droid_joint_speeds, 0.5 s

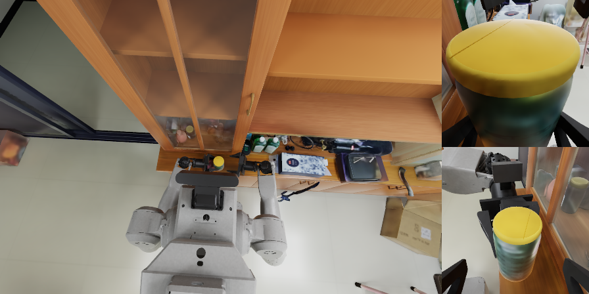R joints 20 -17 -2 124 2 -17 79, 349 -83 176, 13 94 -31, 99 -14 0, 89. L joints -16 12 -10 -112 -6 8 73, 361 -5 98, 7 -96 -26, -100 -8 0, 67. Camera 51 -44 1274, 34 2 -94, 6 -100 0

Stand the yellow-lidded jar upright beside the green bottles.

[-0.04, 0.03, 0.10, -0.04, 0.06, 0.00, -0.07, 0.00, 0.00, 0.00, 0.00, 0.00, 0.00, 0.00, 0.00, 0.71]
